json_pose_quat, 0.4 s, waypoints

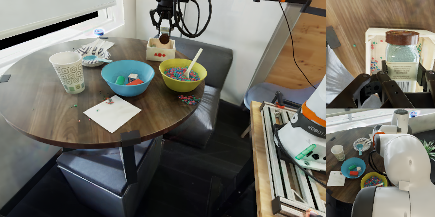R 603 -221 115, -1 -2 -100, 93 37 -2, 43. Camera 342 534 359, 22 -73 -65, -93 -36 9
{"arm": {"position": [0.603, -0.221, 0.115], "rotation": [0.001, -0.563, -0.826, 0.012], "gripper": 0.043}}

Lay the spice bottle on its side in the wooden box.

{"arm": {"position": [0.607, -0.243, 0.113], "rotation": [0.005, -0.568, -0.823, -0.002], "gripper": 0.002}}
